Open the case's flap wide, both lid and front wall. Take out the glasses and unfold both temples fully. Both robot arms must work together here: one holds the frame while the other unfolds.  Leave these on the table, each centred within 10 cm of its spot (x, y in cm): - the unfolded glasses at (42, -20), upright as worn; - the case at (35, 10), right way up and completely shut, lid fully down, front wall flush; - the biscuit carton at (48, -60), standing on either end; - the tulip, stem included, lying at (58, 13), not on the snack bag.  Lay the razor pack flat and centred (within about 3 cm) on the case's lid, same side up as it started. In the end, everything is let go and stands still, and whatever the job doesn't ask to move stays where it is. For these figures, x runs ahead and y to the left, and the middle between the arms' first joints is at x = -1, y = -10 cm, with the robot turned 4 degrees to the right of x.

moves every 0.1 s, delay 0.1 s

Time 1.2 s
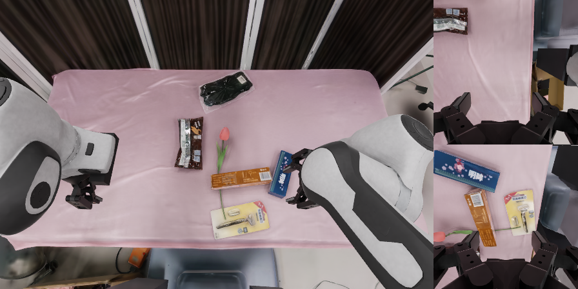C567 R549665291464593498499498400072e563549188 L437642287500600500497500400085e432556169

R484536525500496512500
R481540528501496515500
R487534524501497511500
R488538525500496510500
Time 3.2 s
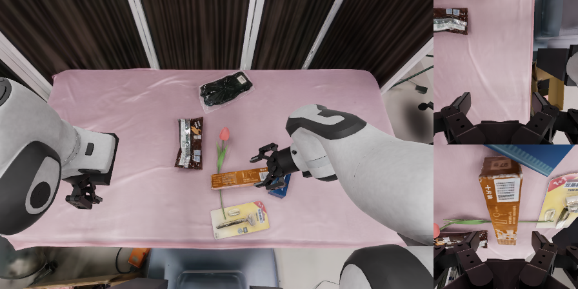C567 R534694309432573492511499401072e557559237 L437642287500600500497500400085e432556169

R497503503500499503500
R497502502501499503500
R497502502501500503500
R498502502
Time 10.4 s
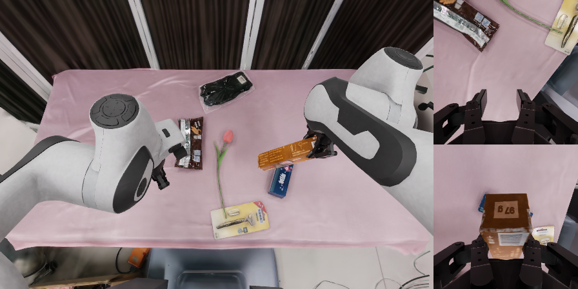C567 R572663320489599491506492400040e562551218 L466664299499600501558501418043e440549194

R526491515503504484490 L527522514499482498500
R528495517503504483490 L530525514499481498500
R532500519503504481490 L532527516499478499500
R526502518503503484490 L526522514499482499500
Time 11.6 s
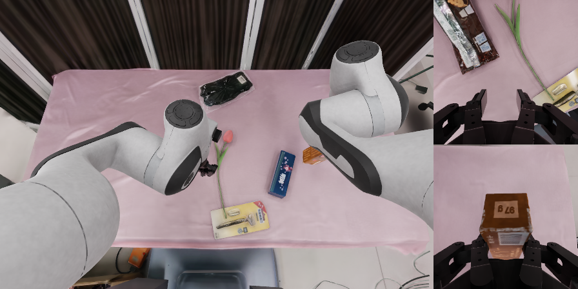C567 R600663327540591492494493400040e560554226 L489683308500600500592500460043e444552224

R526505520503502484490 L527524514499483500500
R529506521503502482490 L532527514499482499500
R533506522503503480490 L534529515500480500500
R527505519503502484490 L528525514500483500500
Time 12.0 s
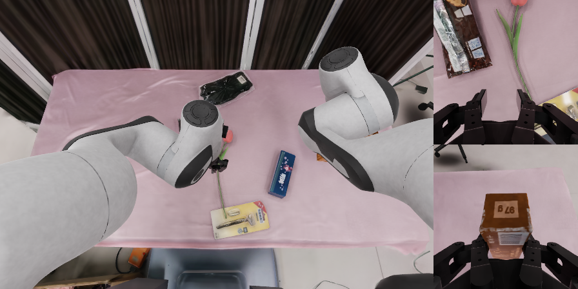C567 R609665330556582492491496400040e559556232 L497689312500600500598500478043e445555234

R526509519502502485490 L531528515500482500500
R525513518502502485490 L533530517500480500500
R519511516502502487490 L526525515500483500500
R512523513501502491490 L518519511500489500500
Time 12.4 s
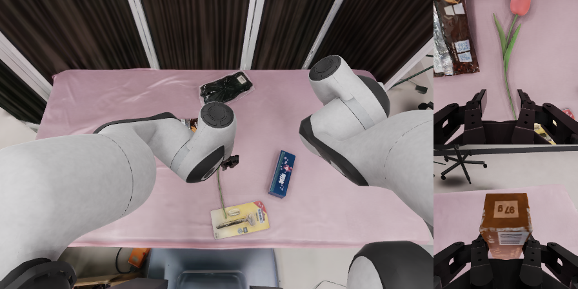C567 R617668333567573491489498401040e558559238 L505695315501600500600499496043e447559242

R505534511501501495490 L509513508500494500500
R502531510 L503508507500497501500
R501526510 L501504506
R500517511 L501503504
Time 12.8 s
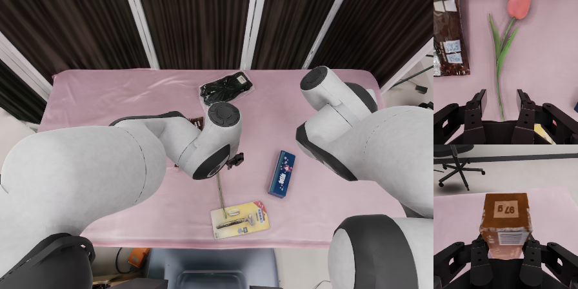C567 R618676333570571489487497401040e557563243 L507697316501600499600499500043e449561246

R500509511503499500490 L501503502
R500504511503499500490 L501503500
R500502510503499500490 L500503499
R500502510503499500540 L500501500
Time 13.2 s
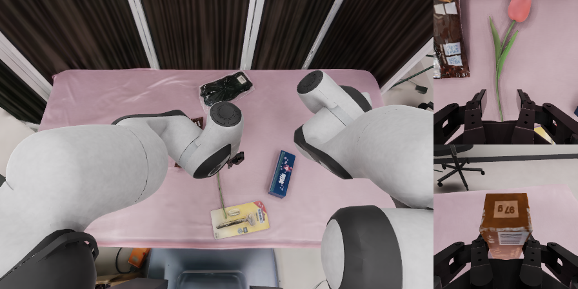C567 R618678334570570489487497401040e557564245 L508698317500600500600500501043e449562247

R500504509503499500540
R500504509503499500540
R500504507503499500537
R492495507502499500528
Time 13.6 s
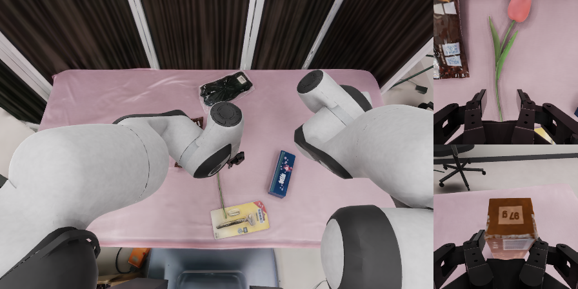C567 R618678334570570490488498401065e556564245 L508698317500600500600500501043e449562247

R483487508502499500520
R474477507501499500511
R467470505
R462464500
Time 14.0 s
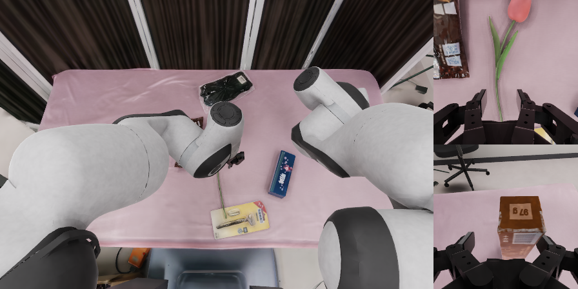C567 R613674338571570493490500400085e555563244 L508698317500600499600500501043e449562247

R458462496500502502500
R463469494499503503500
R468483487501504510500
R473497481502504518500
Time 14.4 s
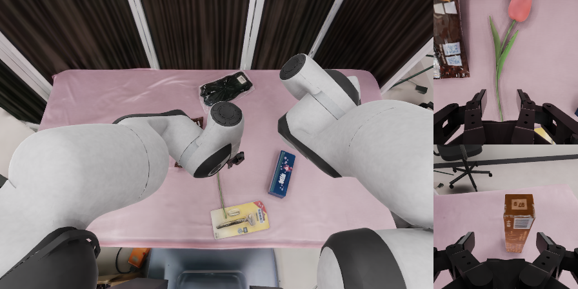C567 R603665340570571494489502401085e554561240 L508698317500600499600500501043e449562247

R478510475503504523500
R479518472504503527500
R480522470505503528460
R478523470505502529460
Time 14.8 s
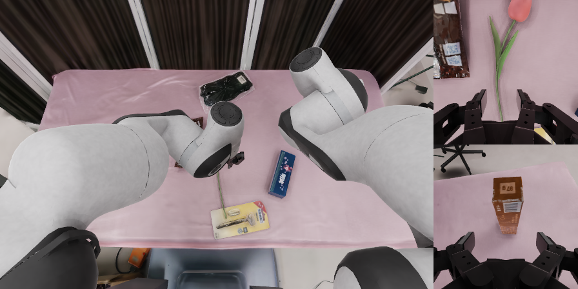C567 R598669335554584494483503402081e556558235 L508698317500600499600500501043e449562247

R476522470506502529460
R475521471507502529460
R474520472507501529460
R474520472507501528460
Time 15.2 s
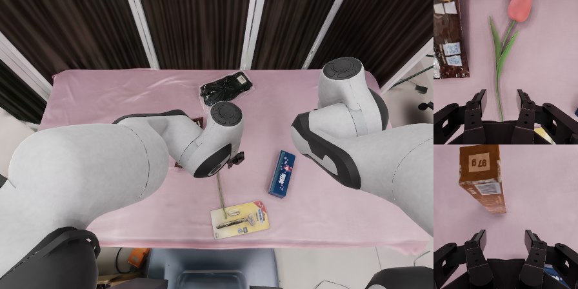C567 R594677328529596497478503403044e560556231 L508698317500600499600500501043e449562247

R475520473508501528460
R475519474508502527464
R476519474509502527474
R476518475509502526483
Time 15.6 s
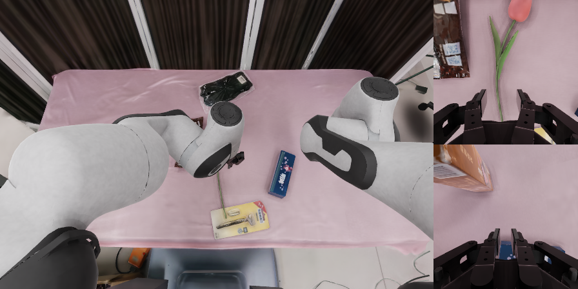C567 R588684322502600502473502404008e562554228 L508698317500600499600500501043e449562247

R477518475509502526492
R477518476509501525500
R483511483507500518500
R485510485507500516500
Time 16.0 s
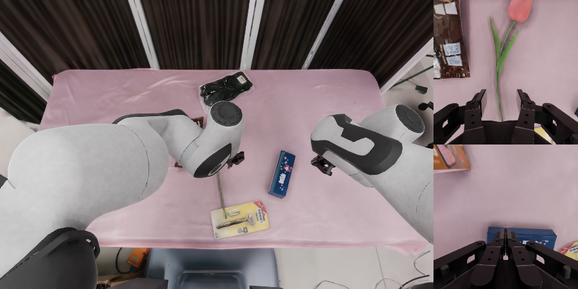C567 R584690315477597508469501405001e564554227 L508698317500600499600500501043e449562247

R484509487506500515499
R482510487506500516499
R485508489504499512499
R486508491503499511499
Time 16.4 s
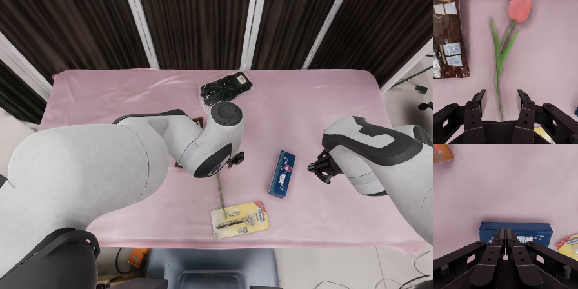C567 R581693312466593514466502406001e565554227 L508698317500600499600500501043e449562247

R486506493503499511499
R485506493503499511499
R486506493503499511499
R487506493503499511499
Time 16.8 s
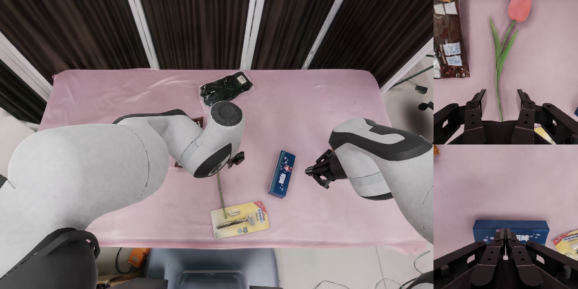C567 R580695310459590516465500406001e566555228 L508698317500600499600500501043e449562247

R486506493504499511499
R488505495504499509499
R489503497503499507499
R490500498502499505499
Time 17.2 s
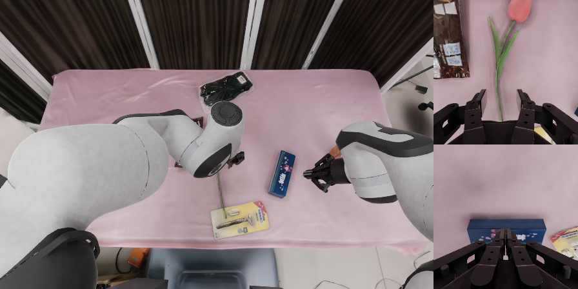C567 R579697308454587517465500406001e567556230 L508698317500600499600500501043e449562247

R490498500502499504499
R490498500502498504499
R490498500502499504499
R492498500502499503499
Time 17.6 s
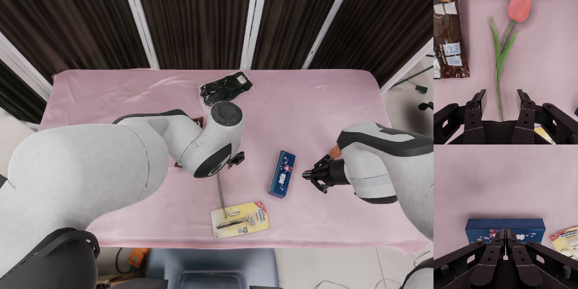C567 R577697308452586517465499406001e568556230 L508698317500600499600500501043e449562247

R496498500
R498499499
hold
hold
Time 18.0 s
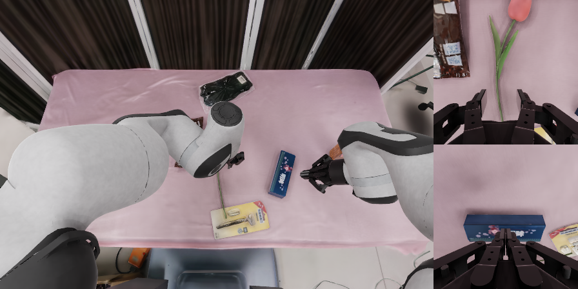C567 R577697309450585518466500406001e568556230 L508698317500600499600500501043e449562247

hold
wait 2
R501514501 L491507498
R503529501 L483514496
R504530501 L483515497
